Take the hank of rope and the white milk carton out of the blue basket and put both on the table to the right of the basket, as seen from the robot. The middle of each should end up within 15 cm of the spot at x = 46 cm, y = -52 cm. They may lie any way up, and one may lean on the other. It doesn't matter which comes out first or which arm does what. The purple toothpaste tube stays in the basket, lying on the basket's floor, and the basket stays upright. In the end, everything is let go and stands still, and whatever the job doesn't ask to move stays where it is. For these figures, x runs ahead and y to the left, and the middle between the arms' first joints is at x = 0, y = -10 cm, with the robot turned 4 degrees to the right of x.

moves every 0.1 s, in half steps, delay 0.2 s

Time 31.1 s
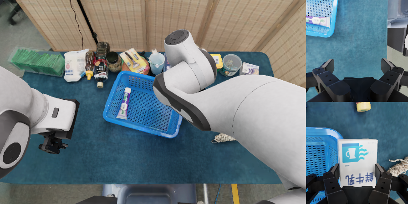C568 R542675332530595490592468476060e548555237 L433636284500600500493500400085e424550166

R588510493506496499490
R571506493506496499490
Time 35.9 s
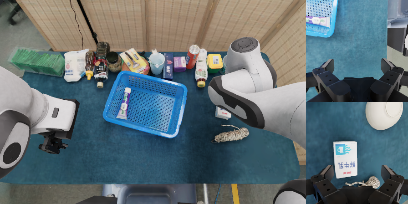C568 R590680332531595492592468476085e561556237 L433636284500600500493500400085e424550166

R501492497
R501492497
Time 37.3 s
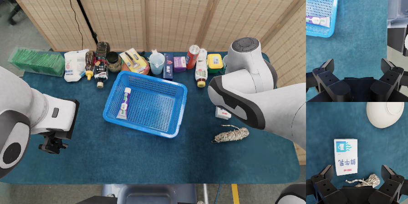C568 R589679330530595492592469477085e561555236 L433636284500600500493500400085e424550166

hold
hold
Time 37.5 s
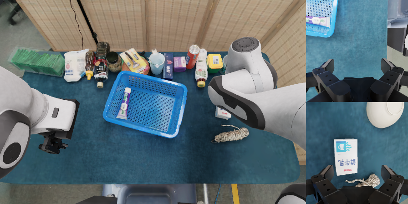C568 R589679330530595492592469477085e561555236 L433636284500600500493500400085e424550166

hold
hold
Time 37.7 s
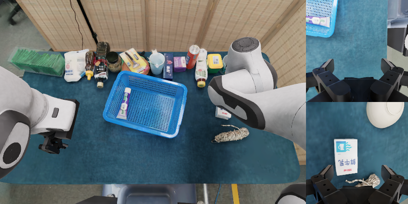C568 R589679330530595492592469477085e561555236 L433636284500600500493500400085e424550166

hold
hold
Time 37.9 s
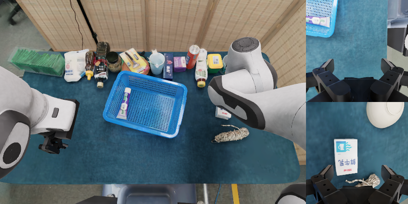C568 R589679330530595492592469477085e561555236 L433636284500600500493500400085e424550166

done
